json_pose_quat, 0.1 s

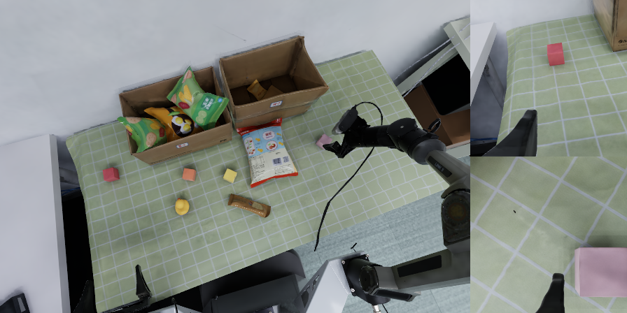R 395 -376 62, 35 29 -89, 60 -80 -2, 67. L 174 314 179, 93 8 -36, 1 -98 -17, 100. Camera 236 3 763, 25 -7 -97, -26 -97 0
{"right": {"position": [0.395, -0.376, 0.062], "rotation": [0.084, -0.923, -0.303, -0.220], "gripper": 0.067}, "left": {"position": [0.174, 0.314, 0.179], "rotation": [0.076, -0.823, 0.044, -0.562], "gripper": 0.100}}

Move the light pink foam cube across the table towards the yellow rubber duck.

{"right": {"position": [0.403, -0.367, 0.022], "rotation": [0.083, -0.925, -0.300, -0.219], "gripper": 0.057}}
